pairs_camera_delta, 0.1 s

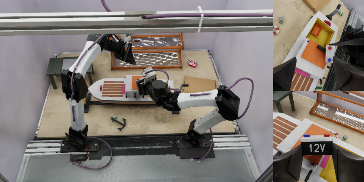R 31 -49 1288, -46 -62 64, 88 -42 22, 56. L -29 -163 1286, 84 23 50, 42 31 -85, 74. Camera 1172, 0 -66 -75

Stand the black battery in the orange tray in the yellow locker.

R: position x=-18 y=-34 z=-6 rotation rx=+7.9 ry=-4.9 rz=+0.2 grip=-42 | L: position x=+4 y=+7 z=-7 rotation rx=-2.3 ry=+3.4 rz=+1.1 grip=+1
